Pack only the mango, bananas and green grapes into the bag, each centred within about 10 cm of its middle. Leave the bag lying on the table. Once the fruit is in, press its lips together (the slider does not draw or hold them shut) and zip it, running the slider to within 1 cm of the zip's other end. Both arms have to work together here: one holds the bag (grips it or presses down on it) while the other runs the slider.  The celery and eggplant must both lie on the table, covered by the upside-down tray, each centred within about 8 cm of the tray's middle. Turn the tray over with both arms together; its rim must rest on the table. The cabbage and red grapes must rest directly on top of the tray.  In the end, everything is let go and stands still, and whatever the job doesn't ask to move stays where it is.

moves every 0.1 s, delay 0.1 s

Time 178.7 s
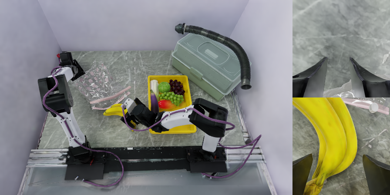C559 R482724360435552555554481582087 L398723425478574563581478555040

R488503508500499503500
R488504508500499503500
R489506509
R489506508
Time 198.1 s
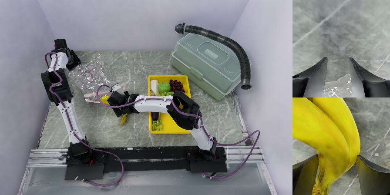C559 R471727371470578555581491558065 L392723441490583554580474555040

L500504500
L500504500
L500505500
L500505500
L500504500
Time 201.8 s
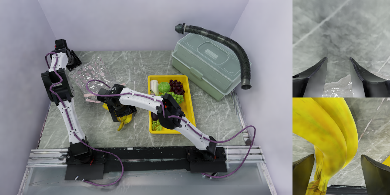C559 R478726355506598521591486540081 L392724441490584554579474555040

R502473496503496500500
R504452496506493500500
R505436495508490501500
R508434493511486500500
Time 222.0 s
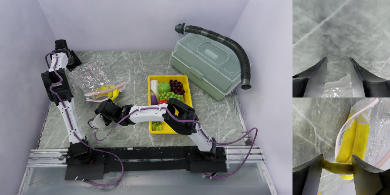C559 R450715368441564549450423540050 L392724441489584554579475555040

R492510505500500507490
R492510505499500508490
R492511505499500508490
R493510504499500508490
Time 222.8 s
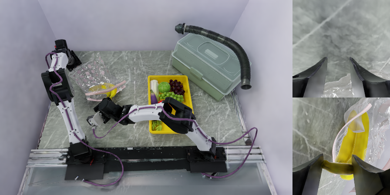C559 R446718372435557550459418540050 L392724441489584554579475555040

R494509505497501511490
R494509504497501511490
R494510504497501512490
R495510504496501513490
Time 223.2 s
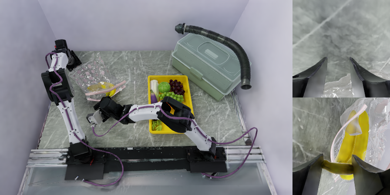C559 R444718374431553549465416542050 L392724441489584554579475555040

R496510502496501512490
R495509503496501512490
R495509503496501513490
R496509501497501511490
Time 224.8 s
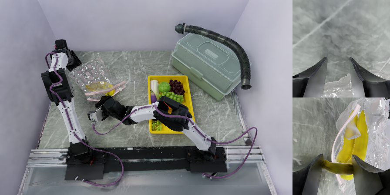C559 R442721376423542548481413546050 L392724441489584554579475555040

R501503498
R501503498
R501503498
R500503498
R500503499
R501503499
R501503499
R501503499
R501503499
R501503499
R501503499
R500502499
R501502499
R500501500500500499517
R500499501500500499517
R500498502500500499516
R499492505
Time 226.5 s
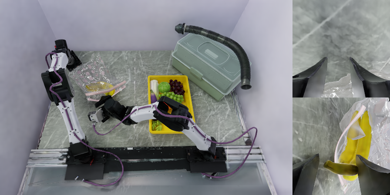C559 R442723376424545546479415547065 L392724441489584554579475555040

R505485501502502502500
R511478498503502503500
R518472494503503503500
R522463492504503504500
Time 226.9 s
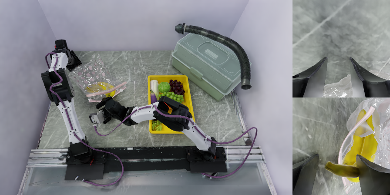C559 R445725374425549545475416549065 L392724440489584553579475556040

R518461497501506508500 L499498502
R512460501499508512500 L499498503
R505459505495512518500 L499498503
R503459507492514522500 L500498503
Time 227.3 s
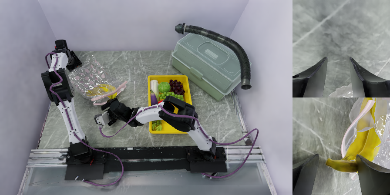C559 R452725371427552544475419553065 L392725440489584553579475556040

R503457510490517525500 L500498503
R503457513489519527500 L499498502
R503456514489520528500 L499498502
R505456517489521528500 L499498502
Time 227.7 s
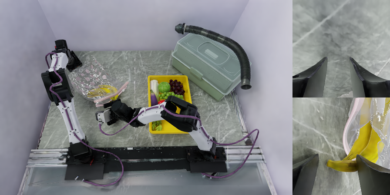C559 R454725370426550545492428569065 L392725440489584553579475556040

R506456519489522528500 L500498503
R507456521489522528500 L499498502
R507457521489523528500 L499498502
R508458521489523528500 L499498502
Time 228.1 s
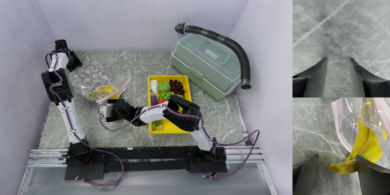C559 R456724371426547548514441580065 L392724440489584553579475556040

R508458521489523528500 L500499502
R508459521489523527500
R508459521489523527500
R509460522489523527500
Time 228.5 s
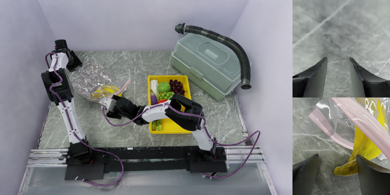C559 R459723373427545552535459584065 L392724441489584553579475555040

R510462521489523526500
R511463521489523525500
R509465519493519521500
R509466519494519520500
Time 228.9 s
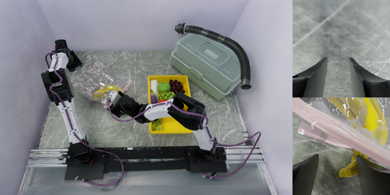C559 R461721374429543556553480583065 L392724441489584553579475555040

R510467519493519520500
R509468519494518519500
R509469518496517517500
R508471517500514513500
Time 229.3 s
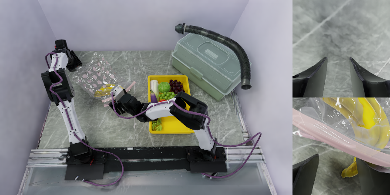C559 R462720375430542558562495578065 L392724441489584553579475555040

R506472516503512510500
R506472516504510508500
R506473516505509506500
R506473515506508506500
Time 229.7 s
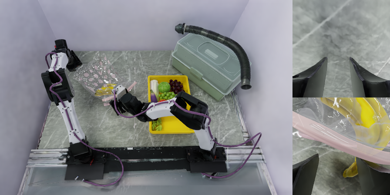C559 R462720375431542559565500576065 L392724441489584554579475555040

R506473515506508506500
R505474515506507505500
R502477513505506505500
R499482508504503504500
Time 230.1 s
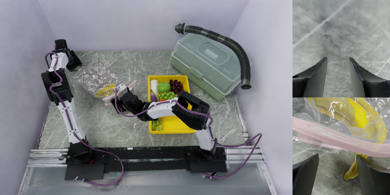C559 R465716379434539564570499572065 L392724441489584554579475555040

R496488503503501503500
R494491499502499503500
R494494498
R494495498
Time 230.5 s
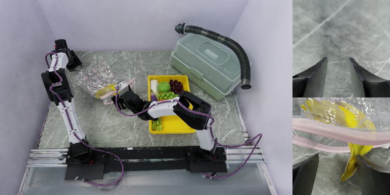C559 R465714380435536567571499570065 L392724441489584554579475555040

R496497498
R497498498
R497499499
R497499498
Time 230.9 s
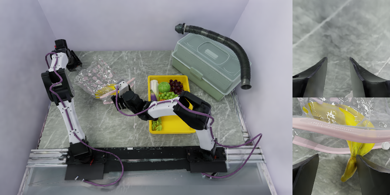C559 R465714380435535567571499570065 L392724441489584554579475555040

R497499499
R497499498
R497499499
R497499499
R498499499
hold
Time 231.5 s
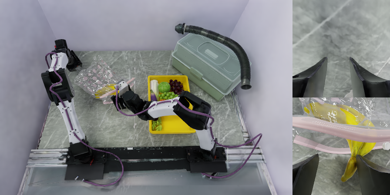C559 R464713380434535566571500571065 L392724441489584554579475555040

hold
hold
hold
hold
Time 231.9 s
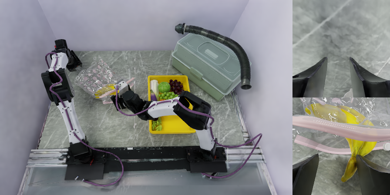C559 R464713380434535566571500571065 L392724441489584554579475555040

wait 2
R500503499500499499474 L502500498
R499505499500499499474 L505500496
R500506499500499499481 L505500496
R500508499500498499500 L507501493
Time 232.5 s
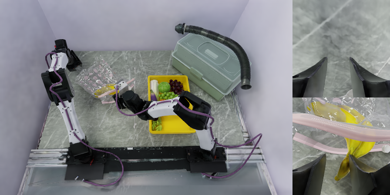C559 R464713380434535566571500571040 L392724441489583554579475555040

R500511499 L509500491
R500512499 L509499491
R501514502500498499500 L510496491
R502516505500497499500 L510495492
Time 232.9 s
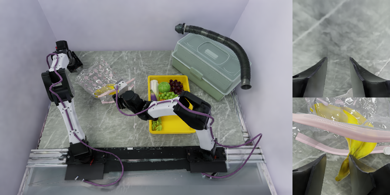C559 R463712380432534565569500572040 L393725440490584554580475555040

R502518507500497498500 L509496492
R504520509500498498500 L506496493
R505522512499499497500 L504497495
R506523514499499497500 L503498494
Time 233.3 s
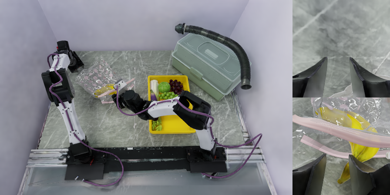C559 R462711380429531563567501575040 L395724439490583554580474554040

R506522512499499497500 L503499494
R504520513 L503499494
R503518513 L502498495
R502518514500499498500 L501498497
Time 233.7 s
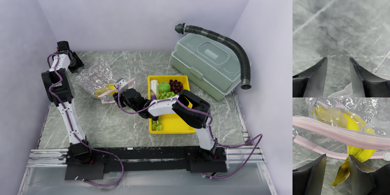C559 R462713382428532562566501575040 L396724438490584554580474555040

R503517513
R503517513
R503517514500499498500 L500502500
R502517515 L500502500
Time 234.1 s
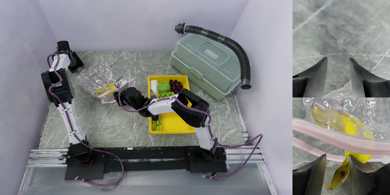C559 R462713384428531562565500576040 L396723438489583554579474555040

R503517513 L500502500
R503518513500499499500 L500502500
R501518512 L500502500
R500519513500498499500
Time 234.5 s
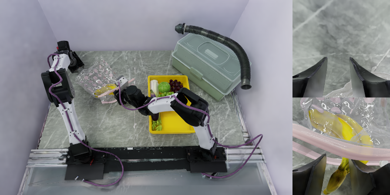C559 R462714387426530560564500577040 L396723438489583554579474555040

R500519512
R500519511
R499521510500499499500
R497522510
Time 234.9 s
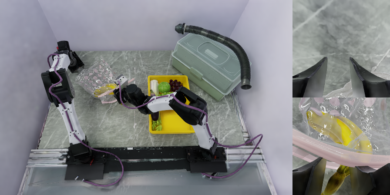C559 R460714389425529560562500578040 L396723438489583554579474555040

R499522509
R499522509499499498500
R500524509
R499525510499498498500
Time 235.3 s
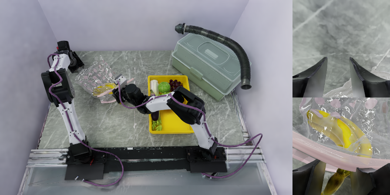C559 R459714390424527559562500579040 L396723438489583554579474555040

R500526509499499497500
R501527508498499497500
R500528507498499497500
R500530508498499497500
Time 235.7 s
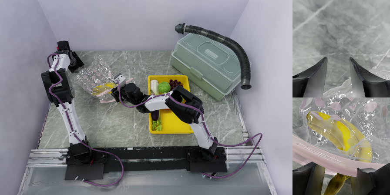C559 R456714392423525558560501580040 L396723438489583554579474555040

R501530507498499496500
R504530506497499496500
R506530504497500495500
R507530503496500495500
